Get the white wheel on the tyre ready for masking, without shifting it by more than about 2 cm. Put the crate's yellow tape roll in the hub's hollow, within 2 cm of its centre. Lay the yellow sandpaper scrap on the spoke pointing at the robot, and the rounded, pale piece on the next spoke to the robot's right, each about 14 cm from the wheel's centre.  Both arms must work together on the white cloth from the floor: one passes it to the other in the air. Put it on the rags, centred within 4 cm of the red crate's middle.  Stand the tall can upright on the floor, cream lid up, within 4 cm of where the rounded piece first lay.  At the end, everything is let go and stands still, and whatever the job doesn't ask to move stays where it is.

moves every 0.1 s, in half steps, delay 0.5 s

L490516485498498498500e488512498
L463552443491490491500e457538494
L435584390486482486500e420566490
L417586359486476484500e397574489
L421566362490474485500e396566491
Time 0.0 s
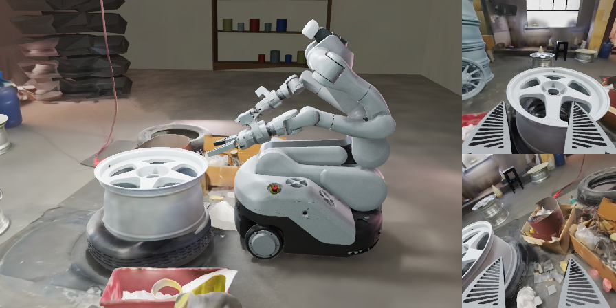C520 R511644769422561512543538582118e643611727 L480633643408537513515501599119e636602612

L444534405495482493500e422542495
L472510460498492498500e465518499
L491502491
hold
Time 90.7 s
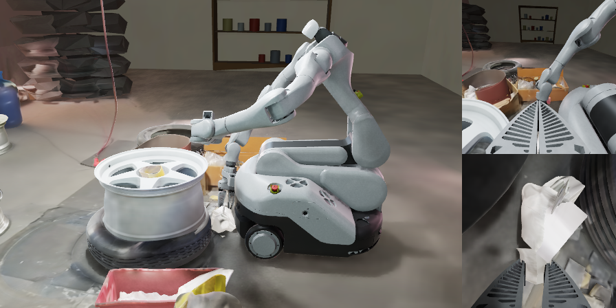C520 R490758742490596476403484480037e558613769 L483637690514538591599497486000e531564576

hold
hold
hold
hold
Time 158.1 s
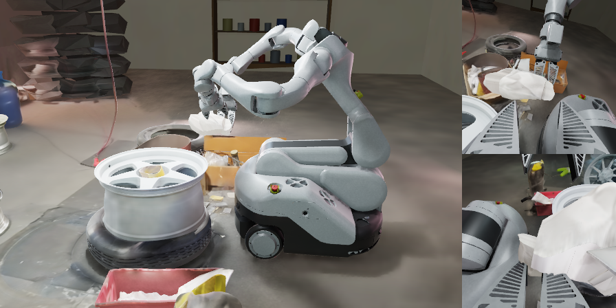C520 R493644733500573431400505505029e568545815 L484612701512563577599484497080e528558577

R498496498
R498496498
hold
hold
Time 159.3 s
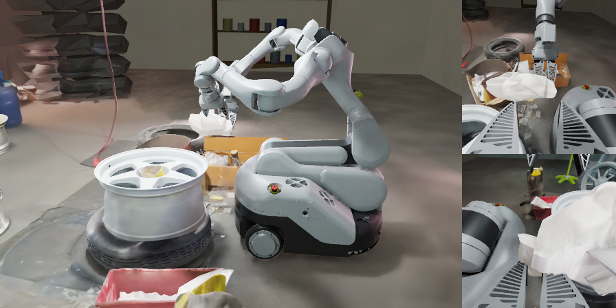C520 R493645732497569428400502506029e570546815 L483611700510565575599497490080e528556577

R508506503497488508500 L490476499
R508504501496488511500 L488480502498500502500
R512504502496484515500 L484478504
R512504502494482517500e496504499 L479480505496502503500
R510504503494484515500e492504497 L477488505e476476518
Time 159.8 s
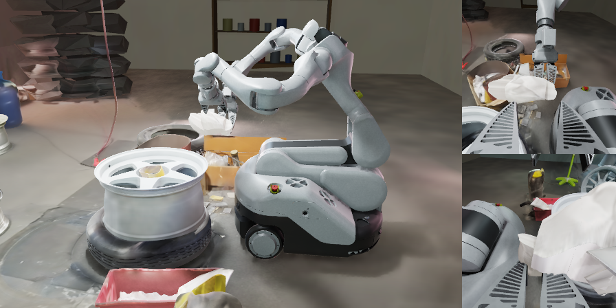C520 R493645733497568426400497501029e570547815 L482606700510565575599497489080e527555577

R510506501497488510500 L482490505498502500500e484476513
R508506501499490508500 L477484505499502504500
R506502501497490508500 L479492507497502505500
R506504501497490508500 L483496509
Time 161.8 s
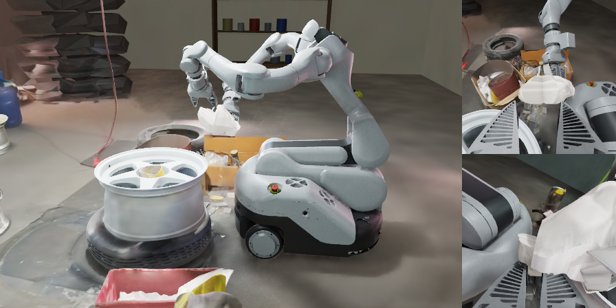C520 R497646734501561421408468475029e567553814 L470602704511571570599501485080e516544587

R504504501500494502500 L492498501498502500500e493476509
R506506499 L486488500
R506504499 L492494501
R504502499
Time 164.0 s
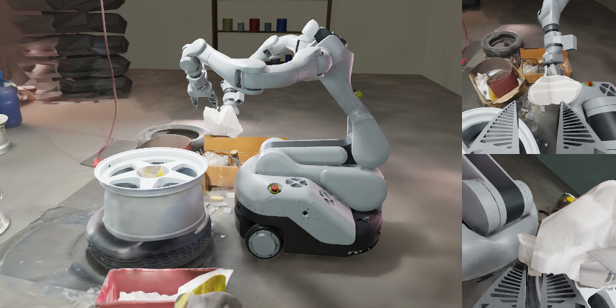C520 R497648734503561421422452460029e564557813 L472603704512572568599497486080e516541587

R500500498499494508500 L510502497
R500502498501494506500 L510502497499498496500
R500500498501494506500 L510502497
R500500498499494506500e502514498 L510502497
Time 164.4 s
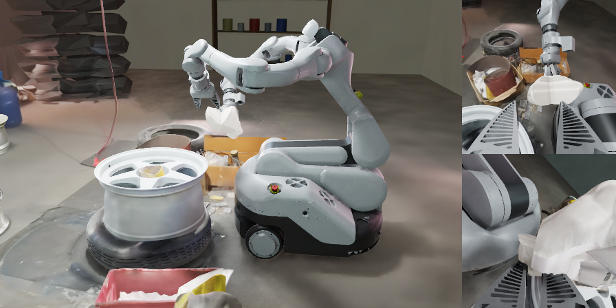C520 R497649734504562422429446454029e563558812 L475604703513572568599494487080e517539586

R500500500499494506500e502514500 L512502496499498496500
R507508503501496504500 L510504497
R502502500499496506500 L508504497
R500498498499496506500 L508502497499496496500
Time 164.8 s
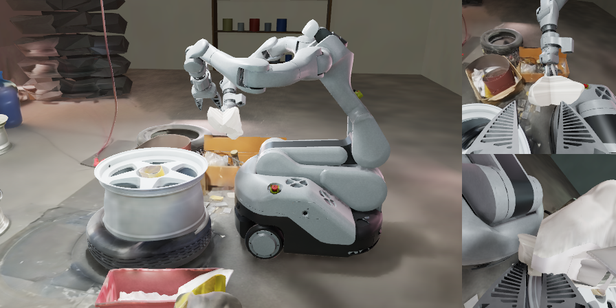C520 R497650734504563422435443450029e562560812 L476604703514572568599492489080e518539585

R502500500499496504500 L510502497
R500500500499496506500 L510504497
R500502500499496506500 L510504497
R502500498499494506500 L510502497499498496500
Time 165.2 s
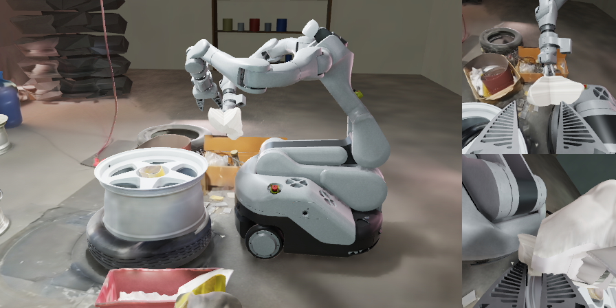C520 R496650734504563423440440448029e562561811 L478604702514572568599491489080e519540585

R502500498501494504500 L510502497
L506502497
L504502497
hold
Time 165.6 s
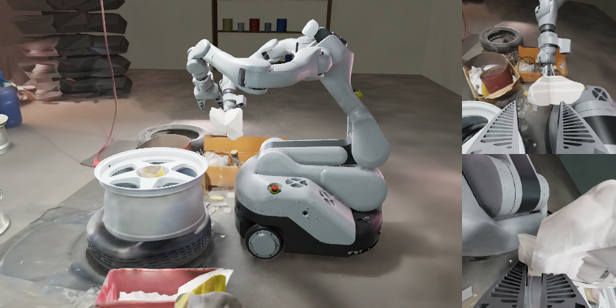C520 R496650734504563423444437446029e562562811 L479605702514572568599490490080e519540584

hold
hold
hold
hold
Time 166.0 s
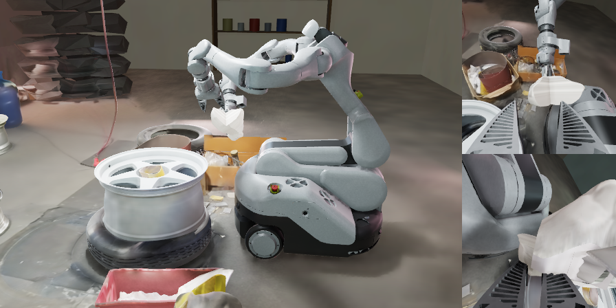C520 R496650734505564423446436444029e561563811 L481605702515572568599488491080e520540584

R502498500501496504500 L504504499501500494500
R504498499501492506500 L508508499503500490500
R506498497501492504500 L508510499504500489500
R506500499503492504500 L508510499505502491500
R506500499503492504500 L508510497503502492500
R504498499503492504500 L506508497503500492500
R504498499503492504500 L504508499503500493500
R502498500503492504500 L506508499503502493500
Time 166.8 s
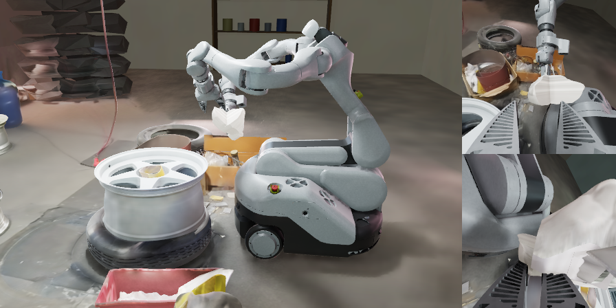C520 R497650734506564424451435442029e560563810 L482606701519570569598482491080e519541584

R502498500501494504500 L506506499503502493500
R502498500501494504500 L504506499503500493500
R504500499503494504500 L506508499503500493500
R504500499502494502500 L506508499503502493500
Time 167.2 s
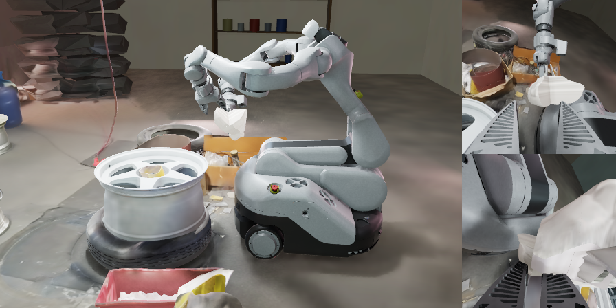C520 R498650734508566425455436438029e559563810 L483607701522568570597478491080e519542584

R502500500503494504500 L506508499503502493505e495494505
R500500502503494504500 L504508499501502494505e495492505
R502498500503494504500e490486497 L496496501503500495500
R504498499503494504500e490484497 L500500500
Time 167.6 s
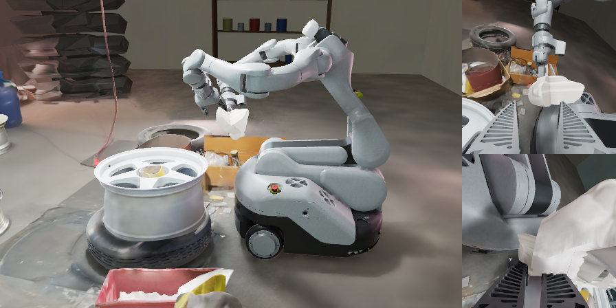C520 R498649734510567426459435436029e558563809 L484608700526565572596474490080e519543584

R498494498503494504500 L506506499503502493500
R496498499 L504504499
hold
hold
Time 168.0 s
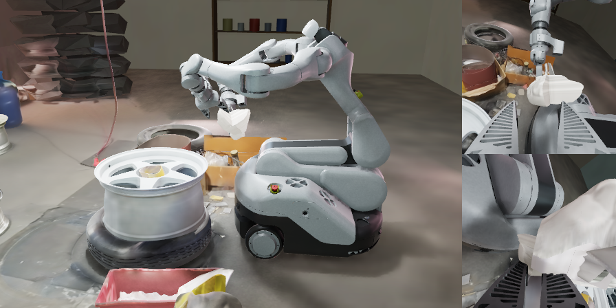C520 R499650734512568427462435434029e557562809 L484609700529563572595470489083e518543585

hold
hold
hold
hold
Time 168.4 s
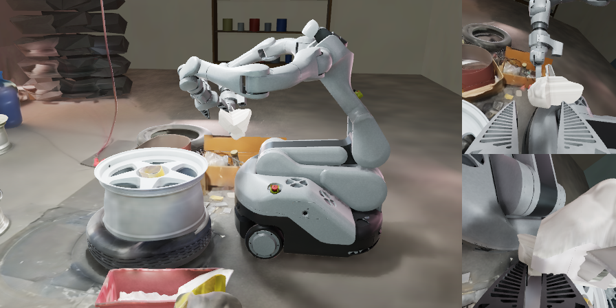C520 R499649733512569428465435432029e556560809 L485610700531561573594467488083e518544585

hold
L509518517498498498500
L517534536497496494500
L526540543497496490496
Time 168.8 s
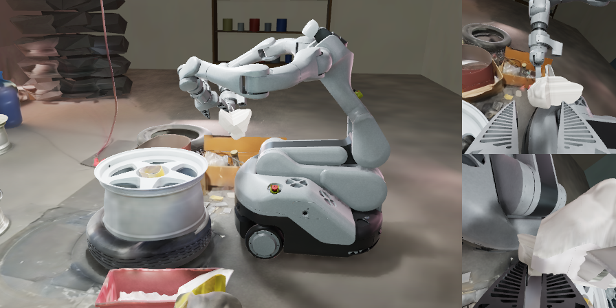C520 R499649733513569429465436432029e555560809 L485610700531561573594467488083e517545586

L526534537497498492500
L520522525499500494500
L515518520
L511518519
L511516517500498498500
L510510511
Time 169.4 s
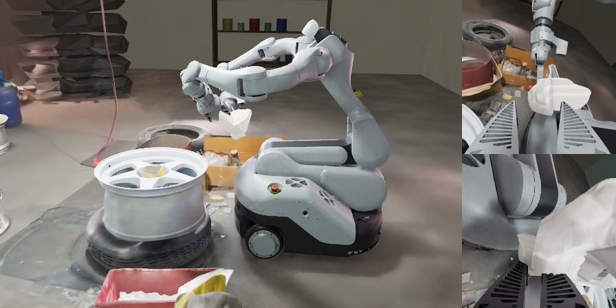C520 R499649733513569429465436432029e555560809 L488617708531561573593463491080e515547588

L509508509500500498495
L507508509498500498495
L507508509
L507508509
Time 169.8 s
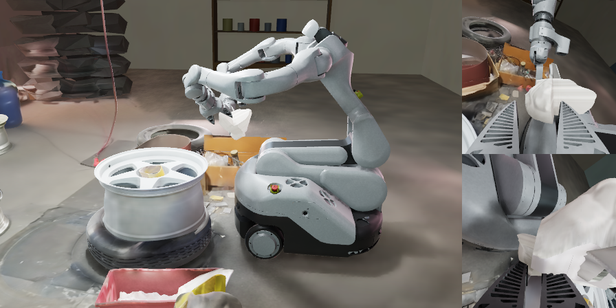C520 R499649733513569429465436432029e555560809 L489619711532560573592463491080e514549590

L507508509
L507508507
L507506503
L504504501
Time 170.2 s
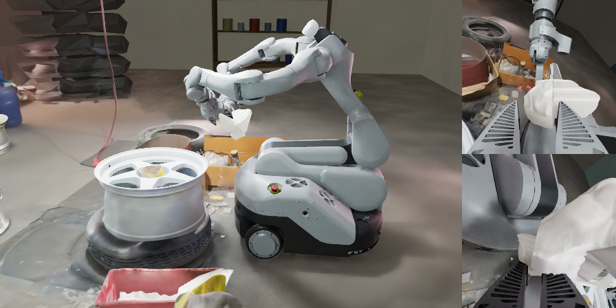C520 R499649733513569429465436432029e555560809 L490621713532561573592462491075e513550591

L504502501
hold
hold
hold
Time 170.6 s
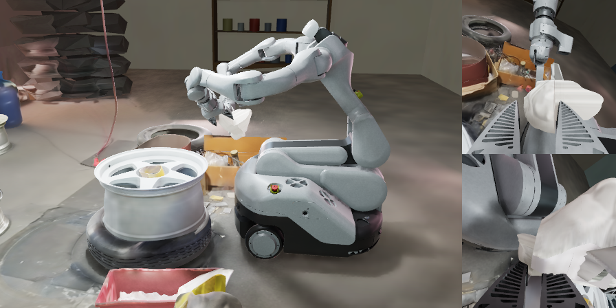C520 R499649733513569429465436432029e555560809 L491622714532561573592462491075e513551592

hold
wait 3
L500500500500500500494
L500500500500500500494
L500500500500500500488
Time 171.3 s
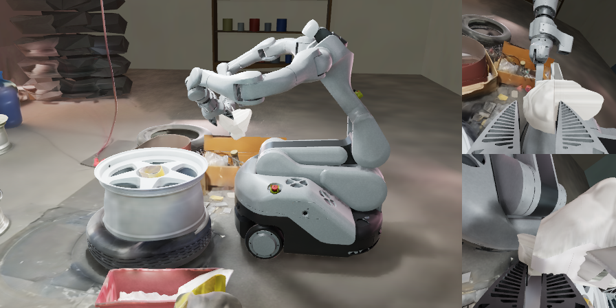C520 R499649733513569429465436432029e555560809 L491622714532561573592462492075e513551592

L500500500500500500488
L500500500500500500488
L500500500500500500488
L500500500500500500488
L500500500500500500488
L500500500500500500488
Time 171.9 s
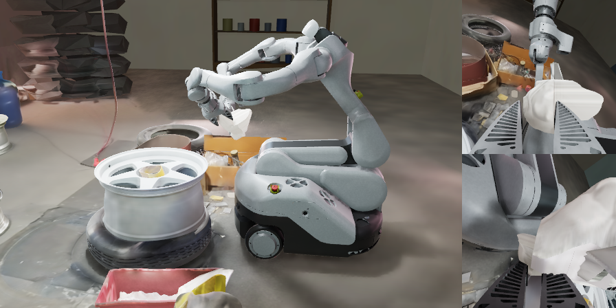C520 R499649733513569429465436432029e555560809 L491622714532561573592462492058e513551592

L498500498500500500488
L496502499500500502488
L492502499500498502488
R504498497 L492502499500498502488
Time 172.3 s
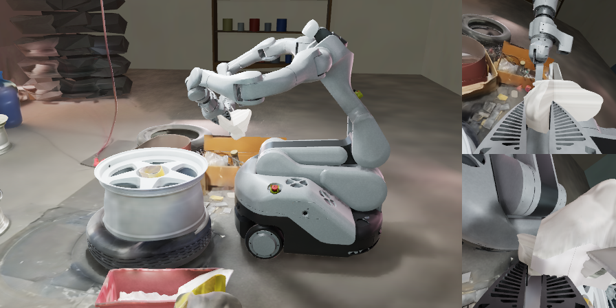C520 R499649734513569429465436432029e555560809 L492622714532561573592461492042e513551592

R504498497 L492502499500500502494
R504498497 L492502499500500502494
L492500499500498502494
L492500499500498502504
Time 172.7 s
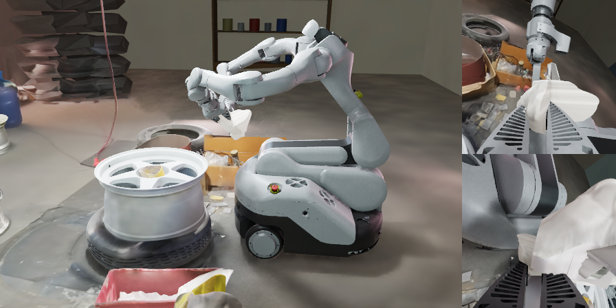C520 R498649734512569429465436432029e555560809 L493622714533560573591461491031e513551592

L492502499
L492502499
L492500499
L492500499
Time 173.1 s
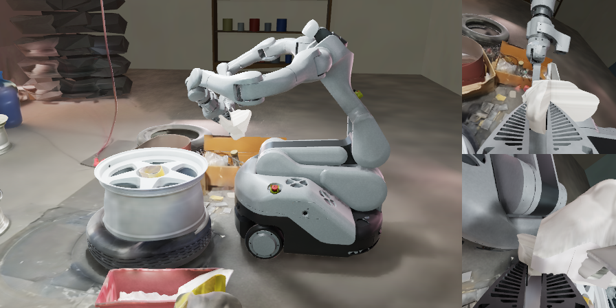C520 R498649734512569429465436432029e555560809 L493622714533560573591461491031e513551592

L492500499
L492500499
L495496495
L499492492
L499488490
L501486490
R501502504 L501488494
R499504506 L499492496
R499506506 L498494498
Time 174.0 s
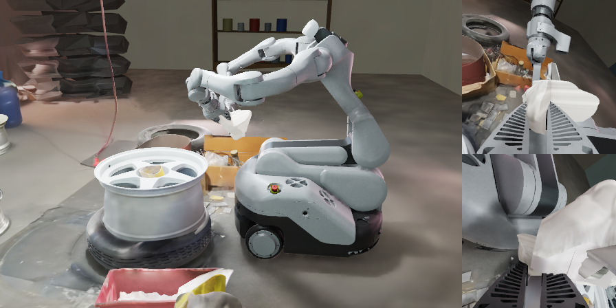C520 R499649733512569429465436432029e555560809 L493622714533560573592461491031e513551591

R499506506 L498494498
R499506506 L498494498
R499506506 L500494498
R499506506 L500494498
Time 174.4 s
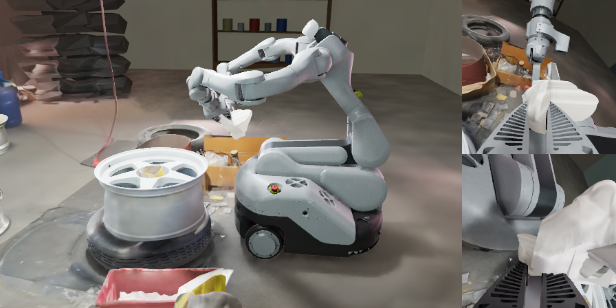C520 R499648733513568428465435432029e555560809 L493621712532560573592462491031e514550590

R499506506 L498494498
R499506506 L500494500
R499506506 L500496500
R499506506 L500496500
R499506506 L500496500
R499506506 L500496500
R499506506
R499506506
R499506506
R499504504
R499504504
R499504504
R499504504
R499504504500500502515 L500498500500500500490
R499504504500500502515
R498502500500500500510
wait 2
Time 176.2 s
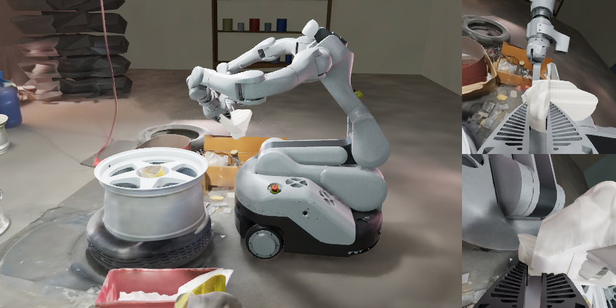C520 R499648733513568428465435432029e555560809 L493620712532561573592462491031e514550590

hold
hold
R499492510500500500508
R499486520500500500508
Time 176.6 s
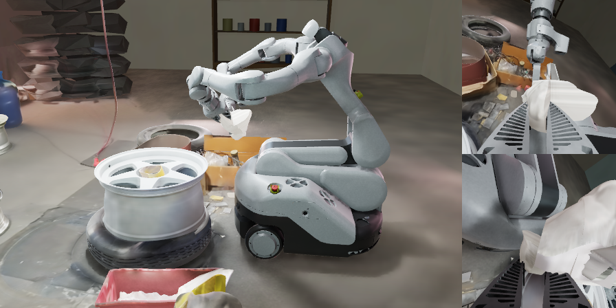C520 R499649734513569429466436432041e556561809 L493620712532561573592462491031e514550590

R496484525500500500505
R496482525500500502509
R496484525500500502509
R496482527500500500505
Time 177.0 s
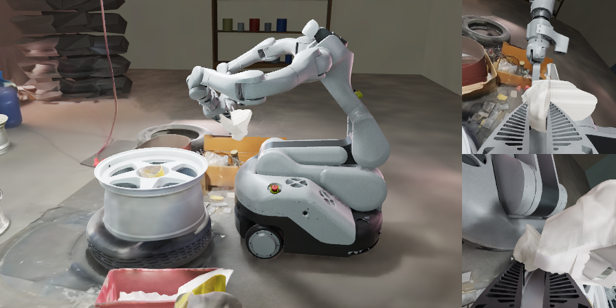C520 R499649734513569429466436432044e555560809 L493620712532561573592462491031e514550590

R497486523
R489478522501500504509
R487474522501500504509
R492478525502500502506e481448493
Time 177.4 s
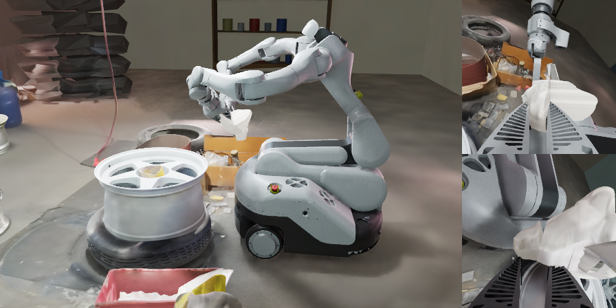C520 R499646739513569428466435432055e555559809 L493620712532561573592462491031e514550589

R487474524
R483476521
R491482524502498502510
R496484527502498502510e482466488
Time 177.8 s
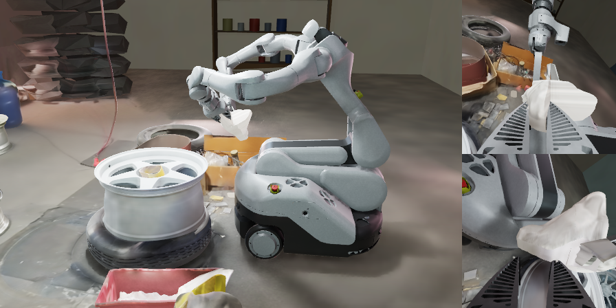C520 R500644743513568428464435433062e554553809 L493620712532561573592462491031e514550589

R494482527500498502506
R490484530
R494486529
R497490521
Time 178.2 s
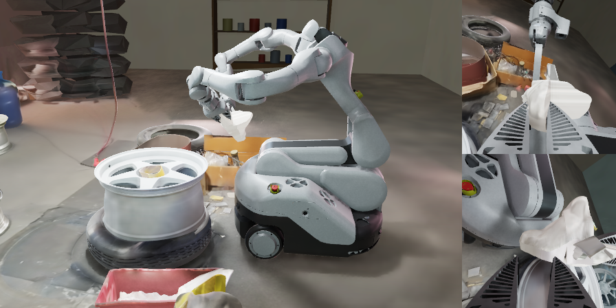C520 R499640748513568428465435432067e551546807 L493620712532561573592462491031e514550589

R497492523502500500514
R500496530502500500514
R500496530502500502508
R500496530
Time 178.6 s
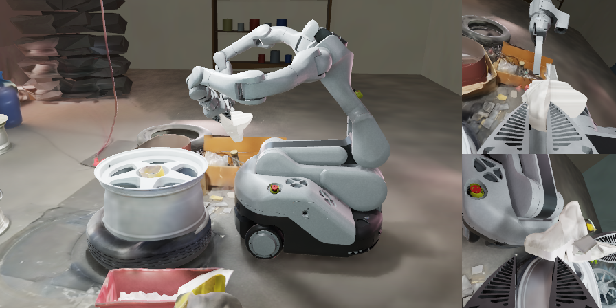C520 R498637753513568428466435433071e549542806 L493620712532561573592462491031e514550589

R501496532
R501498532
R504500528
R502500516 L497492492497504508490
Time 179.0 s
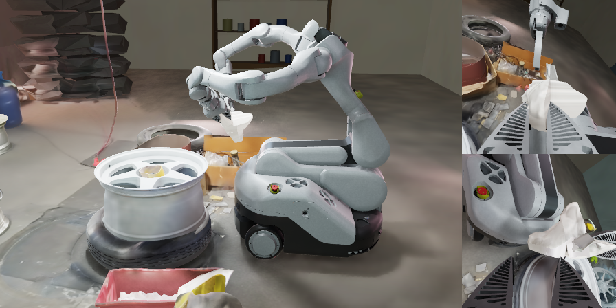C520 R498635759512568428466435432084e548541805 L493620712532561573592462491030e514550589

R501500508 L496484486497506519490
R501500504 L494482487497504519490
R501500504 L492484487499504518490
R501500504 L492486487499504518490
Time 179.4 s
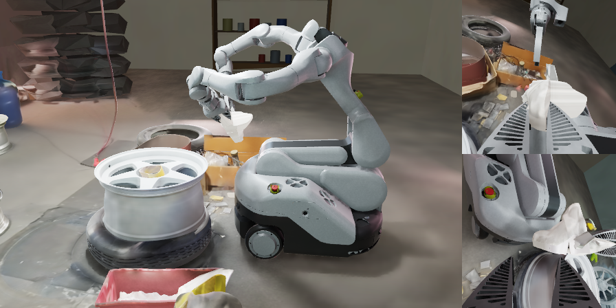C520 R498635763512569428466435432084e548541806 L493620712532561573592462491030e515549589

R501500504 L492486489498504516490
L493486491498502514490
L493488493498502514490
L493490491498502512490
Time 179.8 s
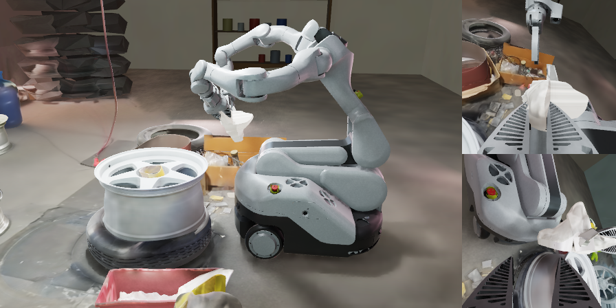C520 R498635764511569429466435432084e549541806 L493617709527566570596473488030e517546587

L493492491498502512490
L493492493499502510490
L493492493499502510490
L493492495499502510490
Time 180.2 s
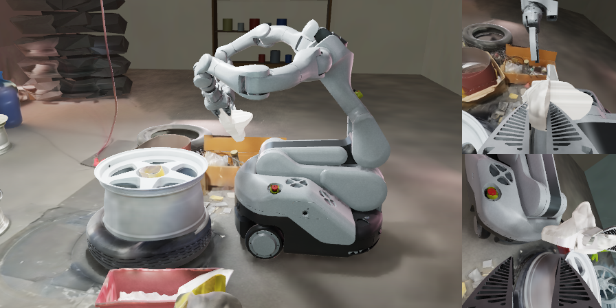C520 R498635764511569429466435432084e549541806 L492614708522569569597482486030e518544584

L495492497499502508490
L496494499499502506490
L493494497499502508490
L495494497499502508490
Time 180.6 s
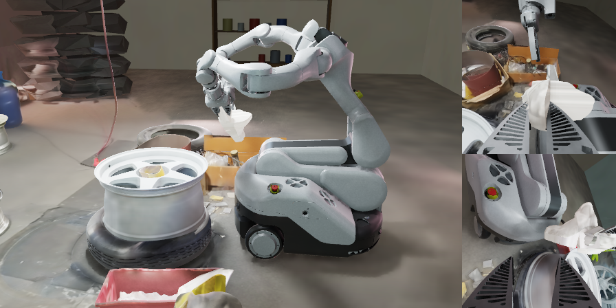C520 R498635764511569429466435432084e549541806 L492613706519571568598488485030e520542583

L495494497499500508490
L495492497499500508490
L495494495499502506490
L493496495499502506490
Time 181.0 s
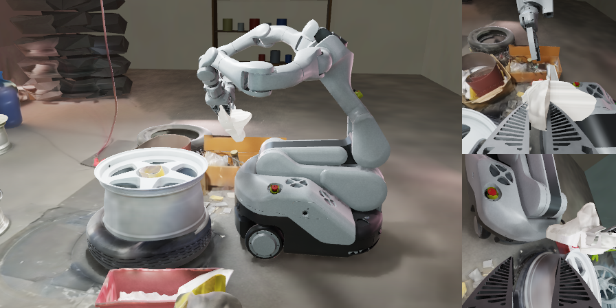C520 R498635764511569429466435432084e549541806 L491612705517572567598492484030e521541582

L495494495499502508490
L495492497499502508490
L494494499501500506490
L496496501
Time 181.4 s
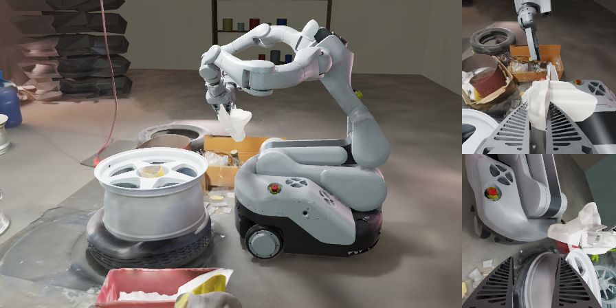C520 R498635764511569429466435432084e549541806 L491611705514573567598497483030e522540581

hold
hold
hold
hold
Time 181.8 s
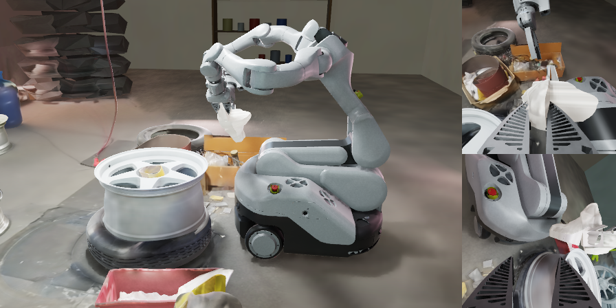C520 R498635764511569429466435432084e549541806 L491610704512574566598500482030e523539580

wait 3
R500500500500500500500 L496500470497494496490
L489500441495486493490
L485500425493482491490
L485498423493482491490
L487498423493480491490
L487498425493480491490
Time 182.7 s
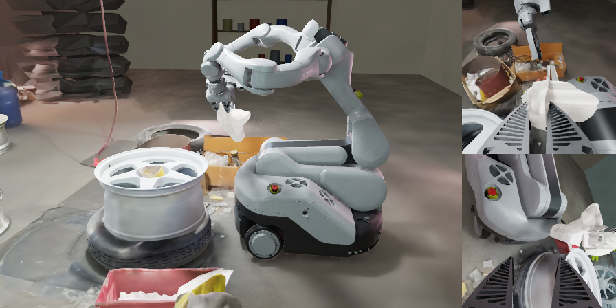C520 R498635764511569429466435432084e549541806 L490609702511574566599500483030e525539578

L485498423493482491490
L485498423495482491490
L483498424495480493490
L482498422493480493490
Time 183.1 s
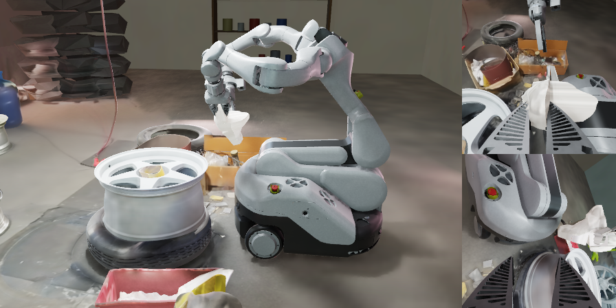C520 R498635764511569429466435432084e549541806 L488609688508576564600493496030e533537573

L485496423493480491490
L481496424495480491490
L479498424495478493490
L482506422495476491490
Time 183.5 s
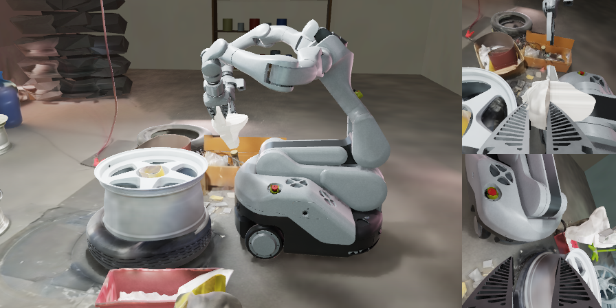C520 R498635764511569429466435432084e549541806 L486609674505578562599487508030e541535569

L503534423496478484490
L506546414497474480490e533546493
L502546405497470480490e535538493
L502546407497470480490e533528493
